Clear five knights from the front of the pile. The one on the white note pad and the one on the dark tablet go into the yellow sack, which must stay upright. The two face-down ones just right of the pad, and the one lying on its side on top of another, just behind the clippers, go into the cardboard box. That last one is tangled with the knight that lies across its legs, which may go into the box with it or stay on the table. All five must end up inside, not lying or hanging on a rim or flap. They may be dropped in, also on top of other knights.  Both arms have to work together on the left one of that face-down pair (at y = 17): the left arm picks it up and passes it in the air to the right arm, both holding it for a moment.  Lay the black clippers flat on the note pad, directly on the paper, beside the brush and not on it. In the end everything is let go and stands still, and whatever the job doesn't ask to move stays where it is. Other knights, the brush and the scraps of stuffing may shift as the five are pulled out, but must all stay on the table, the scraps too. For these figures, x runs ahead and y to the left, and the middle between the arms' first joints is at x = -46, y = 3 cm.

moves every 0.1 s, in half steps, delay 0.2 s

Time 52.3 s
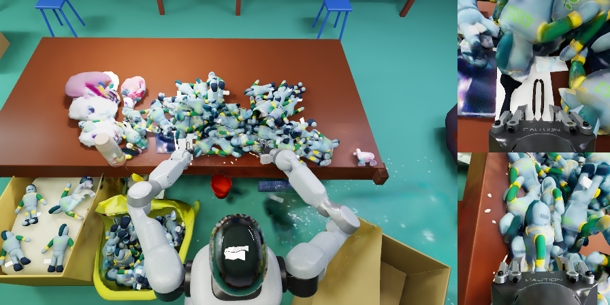C560 R535814448467561572501424565055e613766319 L438845461498576565600500503038e407748339

L525440464498534506500
L533462463497536508500
L524476472495536512500
L524490472493536513500
L522490474495536512500e499452508
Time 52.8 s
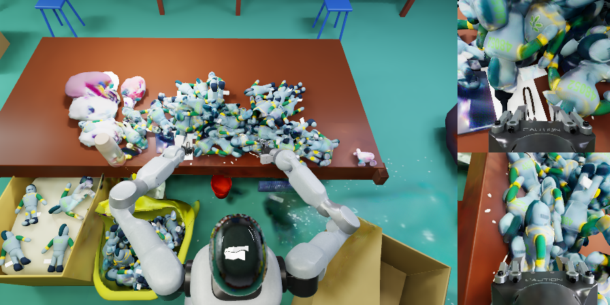C560 R535814448467561572501424565055e613766319 L442831455512577563597506474038e397737335

L518494474497532512500e501452510
L516496477497528512500
L520500478497522510500
L511498489498512506500
L511500489498510504500
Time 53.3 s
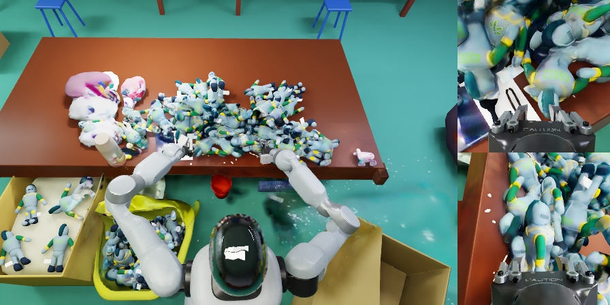C560 R535814448467561572501424565055e613766319 L447828450520580556585514450038e397728337

L509500487498512504500e509472509
L511498487496514504500e511468511
L509498487496516506500
L507500489498514506500
L504500494500508506500
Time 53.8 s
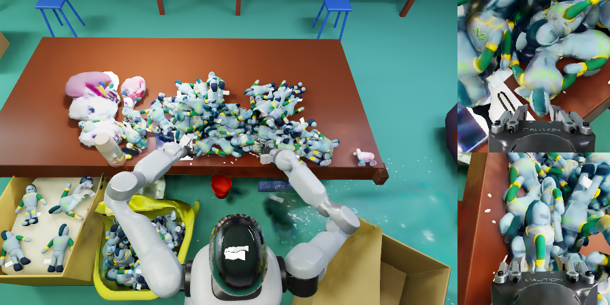C560 R535814448467561572501424565055e613766319 L450828447524582553580515441038e398724338

L502500496
L502502496e504490504
Le504490504
hold
hold
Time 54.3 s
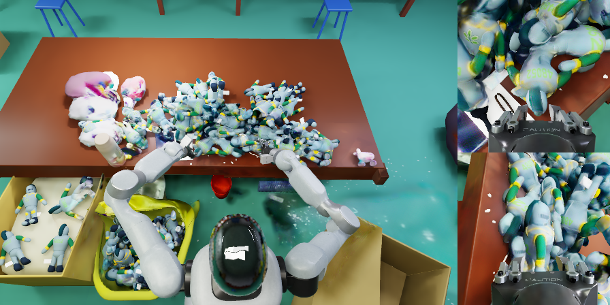C560 R535814448467561572501424565055e613766319 L451828446524582551576517437038e399722339

hold
hold
hold
hold
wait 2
R496516520
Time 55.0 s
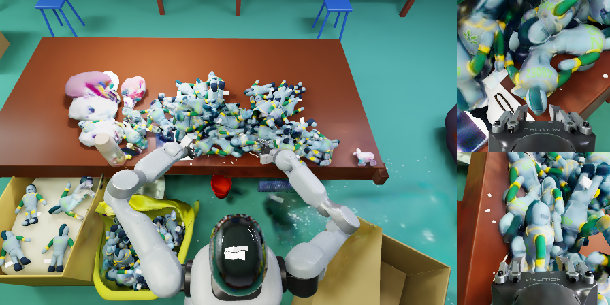C560 R535814448467561572501424565055e612766319 L451828446524583551576517437038e399721339

R493530537500498500500
R492528531
R496524526
R490520525
R488522521
R491518519
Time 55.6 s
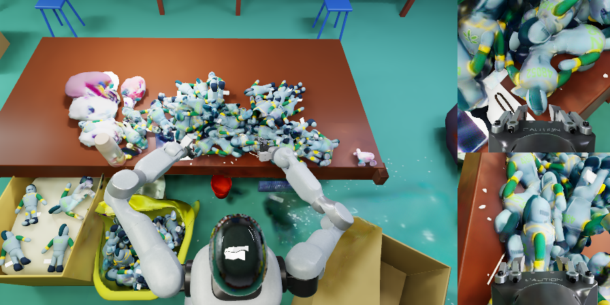C560 R533820455466561571500424565055e607767323 L451828446524583551576517437038e399721339

R493514517
R493512513
R493512513
R493512511
R493510511
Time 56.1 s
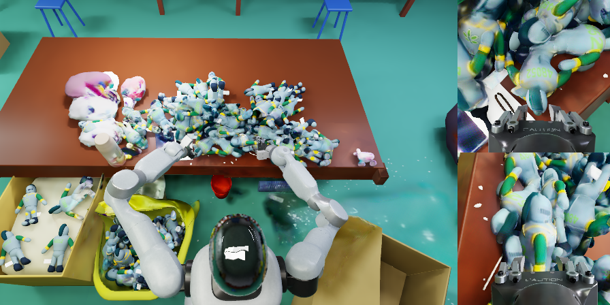C560 R531823459466561571501424565055e603768326 L451828446524583551576517437038e399721339

R493508509
R495504506
R496502502
hold
hold
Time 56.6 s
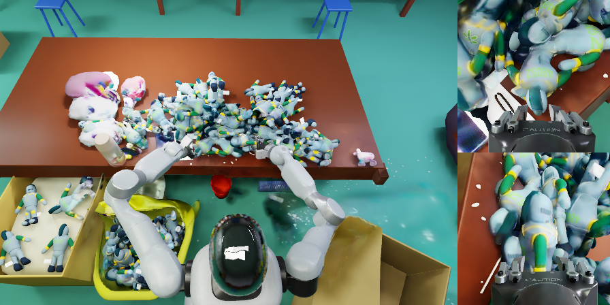C560 R531824461466561571501424565055e601769328 L451828446524583551576517437038e399721339

hold
hold
hold
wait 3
R500502500500500500460
R500502500500500500460
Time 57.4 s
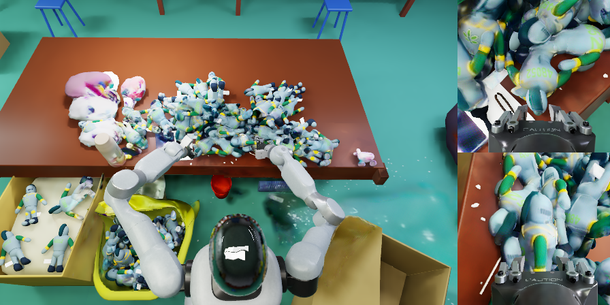C560 R530824461466561572500424565055e601769328 L451828446524583551576517437038e399721339

R500500500500500500460
R500500500500498500474
R500500500500498500481
R500498500500500500483
R500498500500500500483
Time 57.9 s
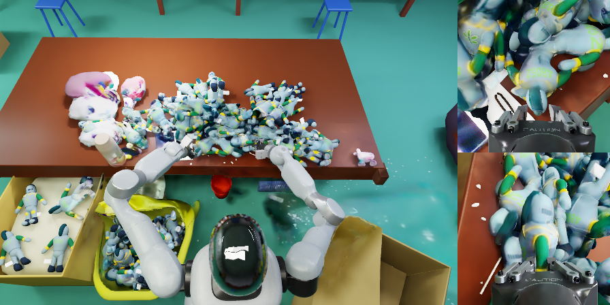C560 R530825461466561571500424565018e601769328 L451828446524583551576517437038e399721339

R500498500500500500483
hold
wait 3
R500492494502496506490
R499486488505492510490
R503480484505492516490
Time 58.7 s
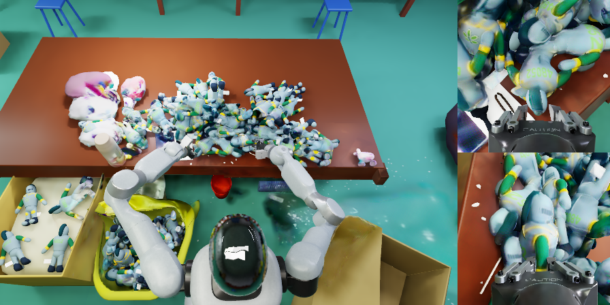C560 R530824460464560571500424565018e602769327 L451828446524583551576517437038e399721339

R501472482506492522490
R501466482508486525490
R500462480510482529490
R501456482508484529490
R499452484504486530490
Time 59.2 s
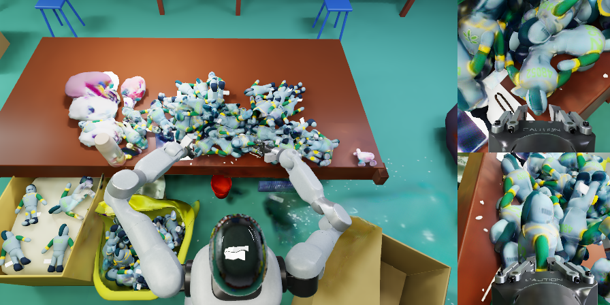C560 R531819455448550569507422562018e607769321 L451828446524583551576517437038e399721339

R489446483502488530490
R484442479502492528490
R473432470506492522490
R461424463509490515490
R448410456509492513490
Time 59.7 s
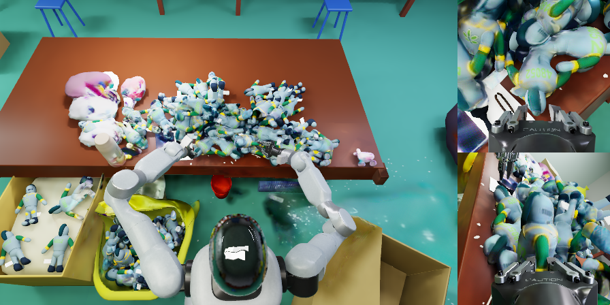C560 R533811450434537565519424563018e611770317 L451828446524583551576517437038e399721339

R438396449509492511490
R437380439509490507490
R440370431508490503490
R442360422508490501490
R433386439509486507480e517488483
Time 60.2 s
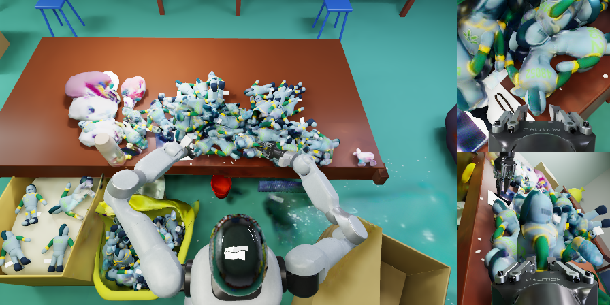C560 R534798439436538567521425563021e619766308 L451828446524583551576517437038e399721339

R449398440506490502480e517488483
R513444433495508490480
R517426412497512488490
R519452416495510486490
R520470426495508486490
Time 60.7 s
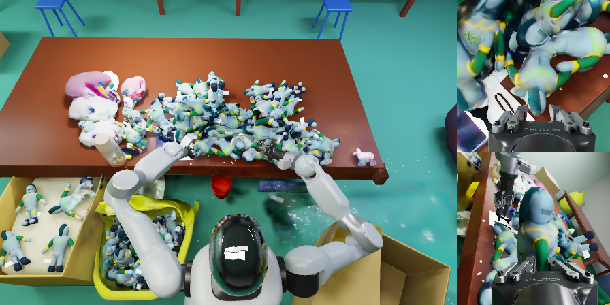C560 R528774422437540567519424563019e628757299 L451828446524583551576517437038e399721339

R523482440495510488490
R513486461497506492490
R516492475500504494490
R524496478500506494490
R527496482500508494490
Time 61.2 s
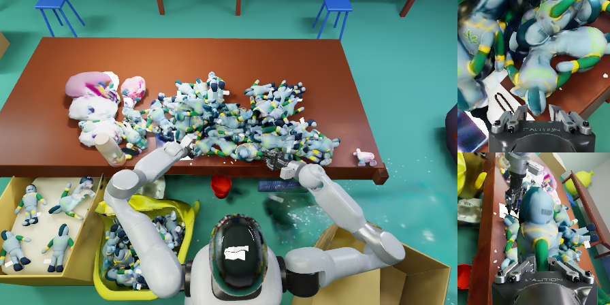C560 R533770409445548569516425565019e636746289 L451828446524583551576517437038e399721339

R519496482500506496490
R517496487500504498490
R515496491500504498490
R513496493500504496490
R511496493
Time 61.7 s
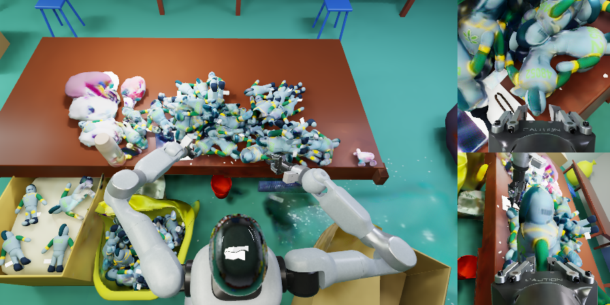C560 R539770404451551571516426565019e639738283 L451828446524583551576517437038e399721339

R511496491500504498490
R511498493
R504496496
R502498502
R502496502
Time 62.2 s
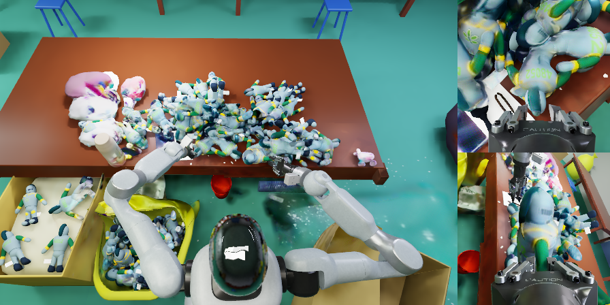C560 R541770402453552571516426565019e640734281 L451828446524583551576517437038e399721339

R502496502
R502496504e498508502
R500496504
hold
hold
hold
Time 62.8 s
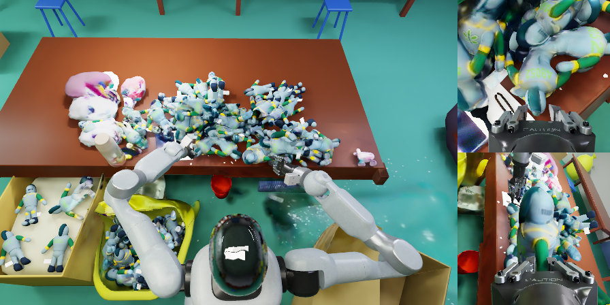C560 R541770402453552571516426565019e640734281 L451828446524583551576517437038e399721339

hold
R508504501498502498490e500498500
R530516502494504495490e504480494
R562530501491510491490e507454483
R602540502487516487490e508432469
R640546497483522485490e507416457
R684544489481532484490e501404442
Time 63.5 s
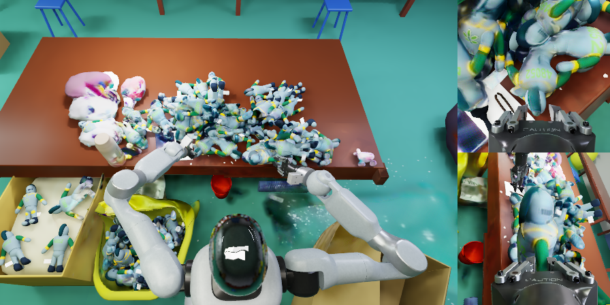C560 R550774403459558571516428568019e640728278 L451828446524583551576517437038e399721339

R725534476481542484490e492400424
R759520453483550485490e481398409
R789504422485558489490e467402390
R804486385489566493490e454414377
R806474343494574496490e439430366
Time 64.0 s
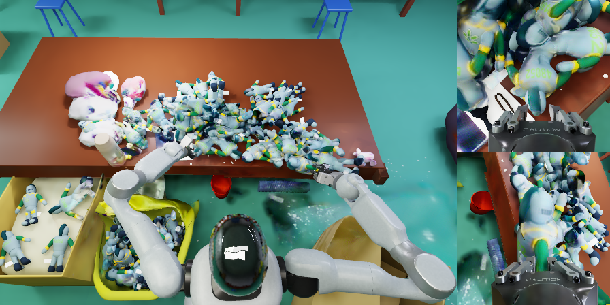C560 R604784395492573568532438571019e638704260 L451828446524583551576517437038e399721339

R680482395498546498490e459464421
R668480372500546502490e453476420
R698480299505564510490e429478387
R664480342504552504490e443484416
R623492338507548507490e444498424
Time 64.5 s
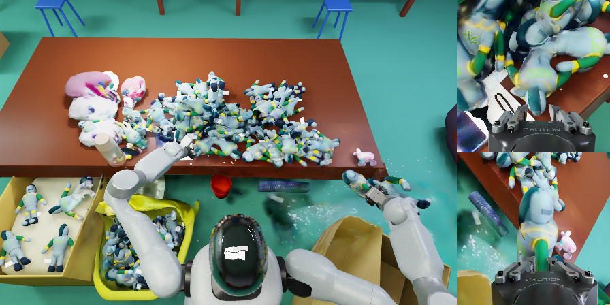C560 R664779361525576560565441548019e626691234 L451828446524583551576517437038e399721339

R624504275513560513490e420506402
R606500319506548505490e438504429
R567514334509542509490e443514440
R552530301517550515490e426524430
R558542250515560513490e411526423
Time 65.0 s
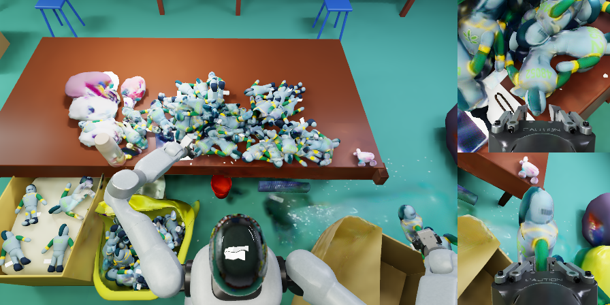C560 R697778316545575549583444510019e608690211 L451828446524583551576517437038e399721339

R523544308515546513490e429528444
R503538365511532511490e449524462
R500524420506520505490e468514478
R500510470502508502490e487506491
R500502496
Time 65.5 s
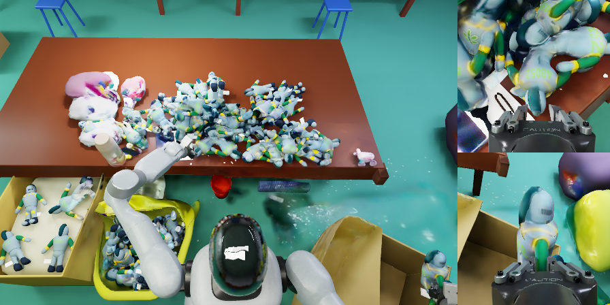C560 R706787268554575538584455469018e592695198 L451828446524583551576517437038e399721339

hold
hold
hold
R500498500500500500540
R500498500500500500540
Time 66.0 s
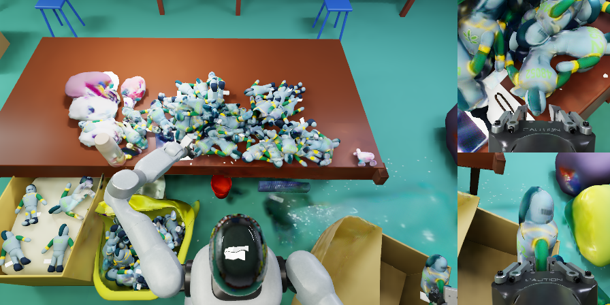C560 R706788267554575537584455469018e591696197 L451828446524583551576517437038e399721339

R500498500500500500540
R498500498500500500537
R498500498500500500524
R500502500500500500513
hold
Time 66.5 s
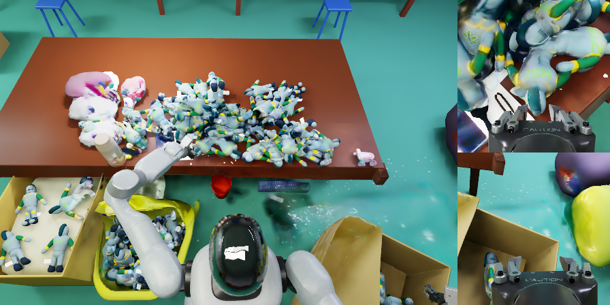C560 R706787267554575537584455468077e591696197 L451828446524583551576517437038e399721339

hold
hold
hold
hold
hold
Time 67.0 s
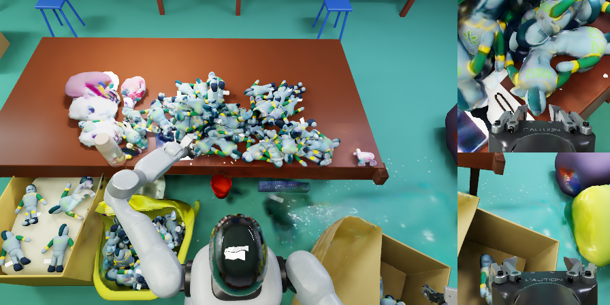C560 R706787267554575537584455469080e591696197 L451828446524583551576517437038e399721339

hold
hold
hold
hold
hold
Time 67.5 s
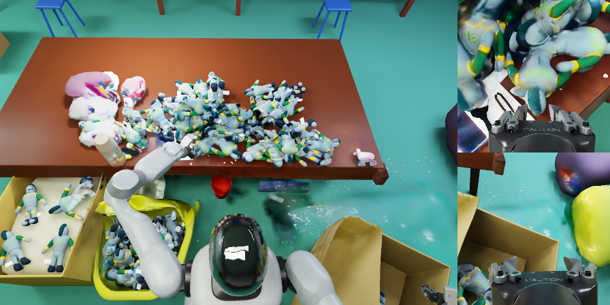C560 R706788268554575537584455469080e591696197 L451828446524583551576517437038e400721339

hold
L501526512500502500534
L502548524500504500534
L494544521498502500525
L490530523500498502508
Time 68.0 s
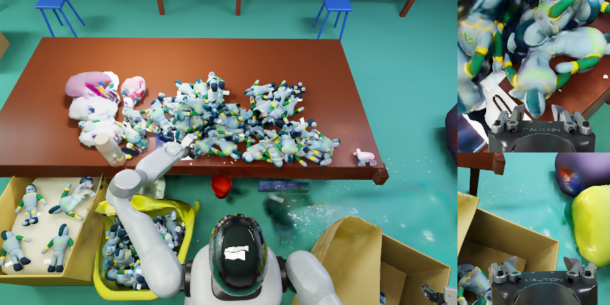C560 R706787267554575537584455469080e591696197 L453833447525583550575516435064e402724341

L496526524
L503530518
L497522518
L495516516
L497512512
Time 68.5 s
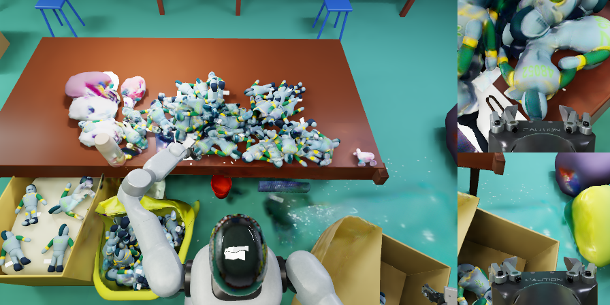C560 R706787267554575537584455469080e591696197 L453840452525583550575517436072e409730345

L499512510
L499510510
L499510510
L499510510
L498508506
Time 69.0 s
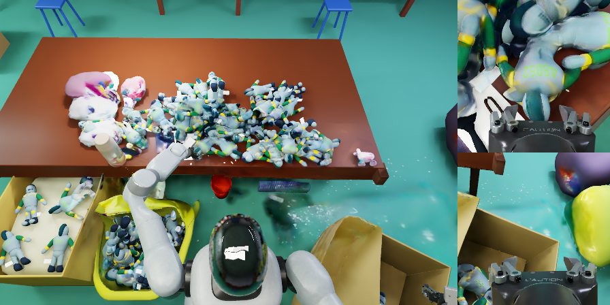C560 R706787267554575537584455469080e591696197 L453843454524583550575517436072e412733346

L496502504
L496498504
L498498502
hold
hold
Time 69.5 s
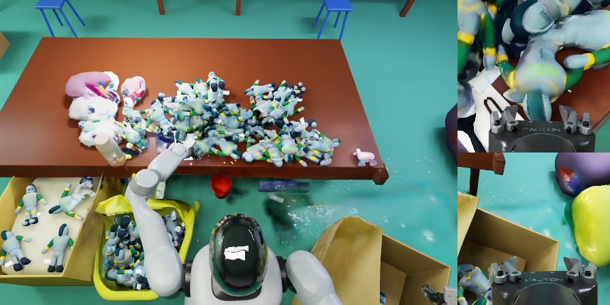C560 R706787267554575537584455469080e591696197 L453845454524583550575517436072e413735346

L498500502500500500460
L498500502500500500460
L498500500500500500460
L500500500500502498460
L500500500500502498460
L500500500500500500460
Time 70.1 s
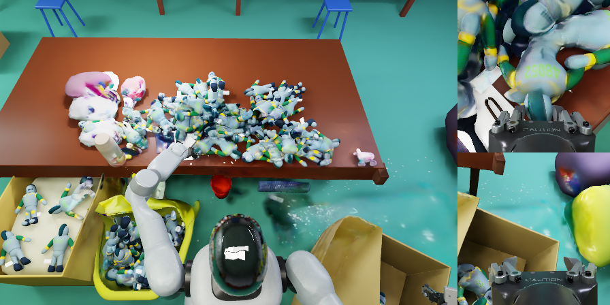C560 R706787267554575537584455469080e591696197 L453844455524583550575517436045e413735346

hold
hold
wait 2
L500486496494500504490
L498472494491500509490
L497466490491502511490
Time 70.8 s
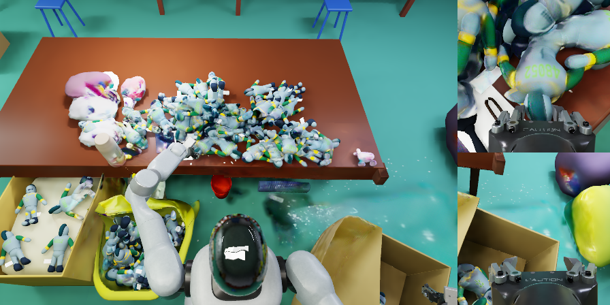C560 R706787267554575537584455469080e591696197 L453844454523584549575517436045e413733347

L495464486491504511490
L490466477491506511490
L487472469491504509490
L487484469492502505490e494458498
L488496475e500466500
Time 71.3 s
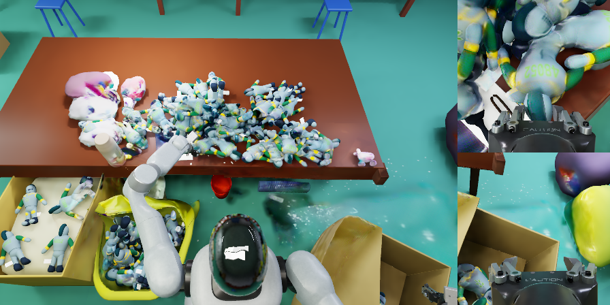C560 R706787267554575537584455469080e591696197 L452836451518589542572517433045e413726348

L486500481496502504490
L487500485
L489498485
L489498483498500502490
L491500487e506478502
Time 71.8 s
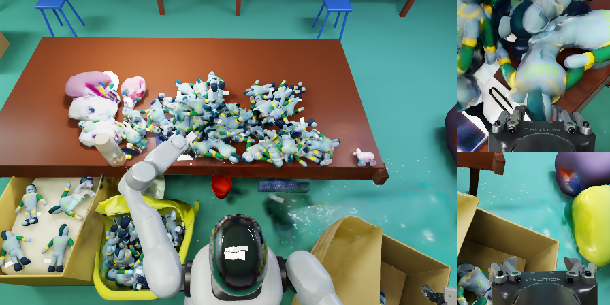C560 R706787267554575537584455469080e591696197 L450833446517591539571516431045e413719347

L493502493e510482505
L496502498
L498502498
hold
hold
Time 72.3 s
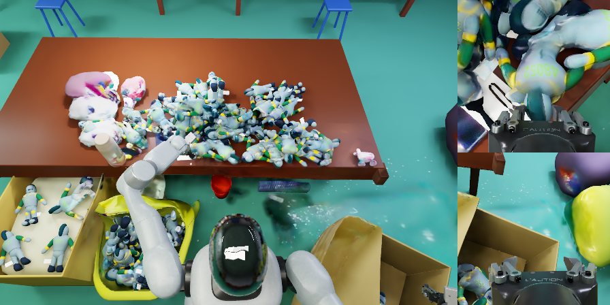C560 R706787267554575537584455469080e591696197 L449833444516591538571516431045e412716347

R498502506e502500502
R494512523502496504500e512504505
R486528549507494507500e525510510
R480542576509492509500e537518515
R472554599509488513500e550522522
R458562622511484517500e561528531
R449566639514482519500e567532539
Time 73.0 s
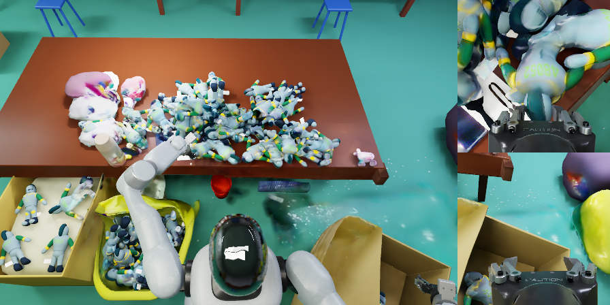C560 R703794279549576543587461471080e597699200 L449833444516591538571516431045e412716347

R436570652516482519500e574534548
R421570667516480521500e579538560
R402570676514476525500e582540574
R387564686514474525500e583542588
R375558685512476525500e578542598
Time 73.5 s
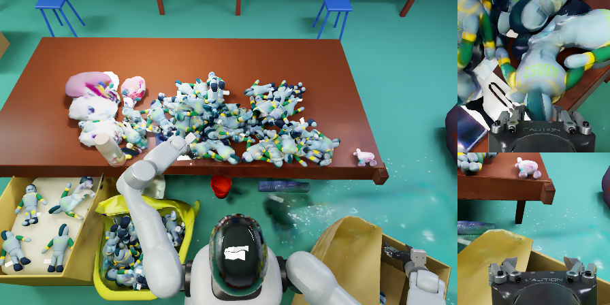C560 R683813323523576561597483485080e618708215 L449833444516591538571516431045e412716347

R354552684510474525500e573540610
R340542680510472525500e566536623
R327534671508472523500e557530636
R318528659506470522500e546524645
R307520648504470520500e533518654
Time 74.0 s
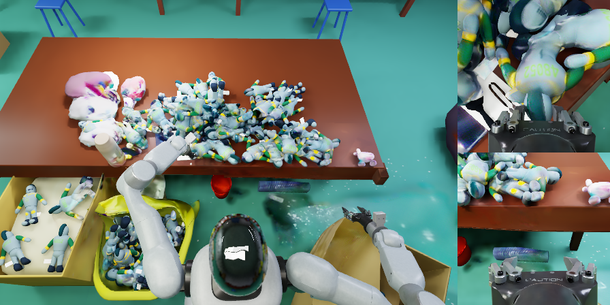C560 R649824366494572570600504505080e634717241 L449833444516591538571516431045e412716347

R306512632501470516500e519510659
R303504614499470514500e503500660
R307504596497472510500e487494660
R314498583496472506500e471480659
R321494569498472502500e456472654
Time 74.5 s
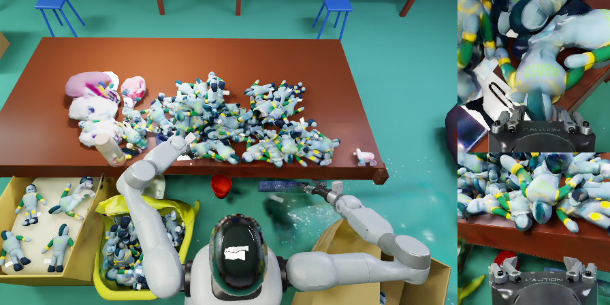C560 R593828404462567564592520533080e638719285 L449833444516591538571516431045e412716347

R332496554498474498500e442466645
R343496541496476494500e429458636
R356494534497476492500e416452625
R370494527499478488500e407448612
R389498521499480486500e401448596
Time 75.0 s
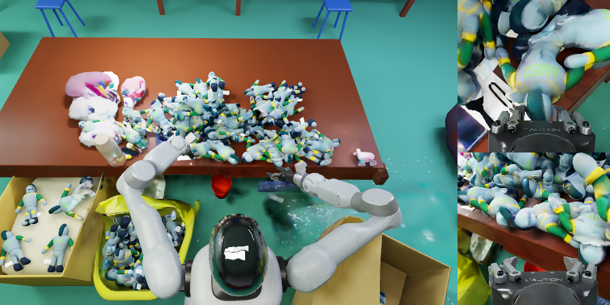C560 R548826417450569552582520553080e623710322 L449833444516591538571516431045e412716347

R399494518501482484500e396446583
R415494517503484482500e395446569
R425492514505486484500e394448557
R439494515505488484500e397452544
R449494512505488482500e402458534
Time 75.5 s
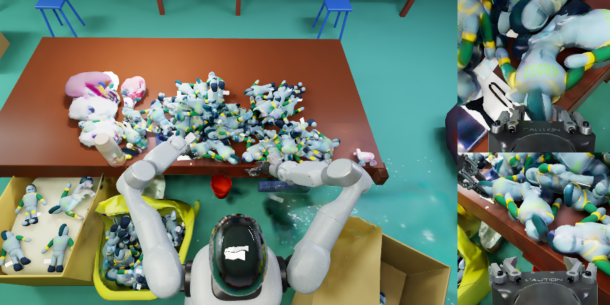C560 R523825422453575546576508565080e597697343 L449833444516591538571516431045e412716347

R457490516507490483500e410460523
R465488515507492485500e417466517
R473490512507494485500e429472510
R479490512507496489500e440476505
R483492509505496492500e452482504
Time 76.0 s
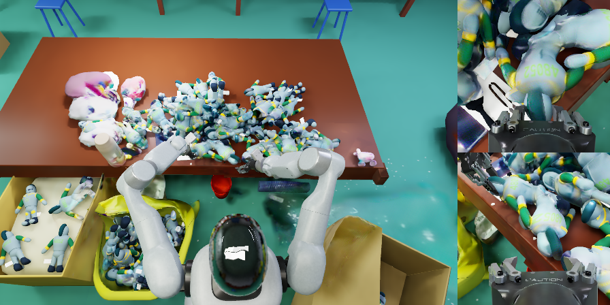C560 R511823425460579546570494571080e575688350 L449833444516591538571516431045e412716347

R490496505504498494500e466488501
R494496504e480492500
Re492498501
hold
hold
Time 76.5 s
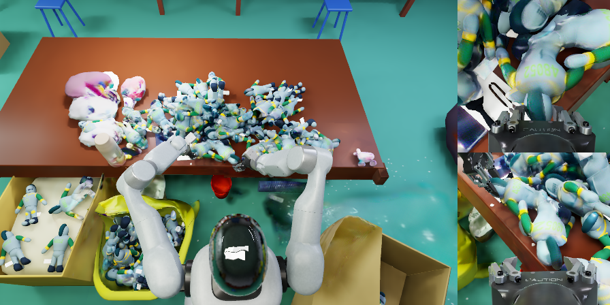C560 R509822427463579548569489572080e566686351 L449833444516591538571516431045e412716347

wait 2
R497522516492498499500
R497544536484498499500
R494554553484500499500e512576527
R494552555484500499500e516584525
R494546549486500501500
R497528536492500501500
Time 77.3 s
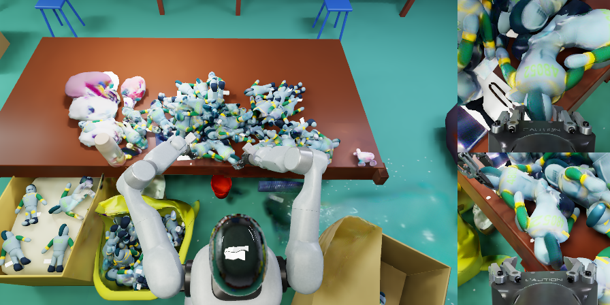C560 R508832434463586536567498574080e566696355 L449833444516591538571516431045e412716347

R492526523
R487528519e513548507
R487530511e518550505
R491522513
R495518512
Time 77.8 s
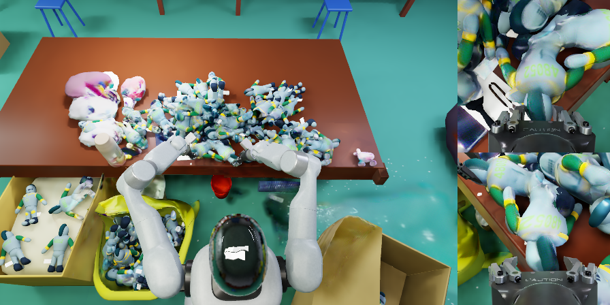C560 R506839439463587533567501575080e566708357 L449833444516591538571516431045e412716347

R495516508
R492516505e510528501
R492514505e514530501
R496514506
R499512508
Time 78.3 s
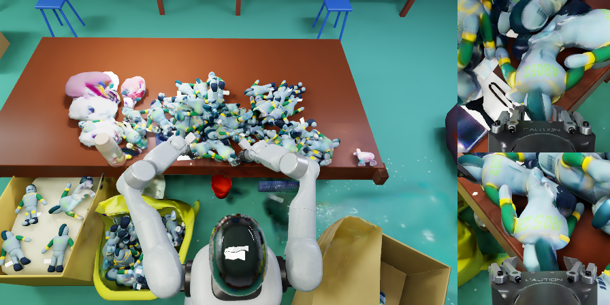C560 R504843442463587533567501574080e567714358 L449833444516591538571516431045e412716347

R498508504
R496504498e506510500
Re508508499
hold
R504504500
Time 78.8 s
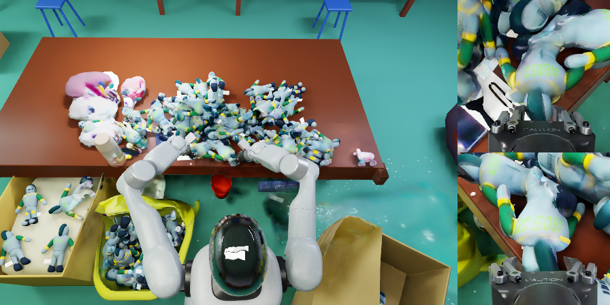C560 R503845443462587533567501574080e567718358 L449833444516591538571516431045e412716347

R504504500
R504502500
hold
hold
hold
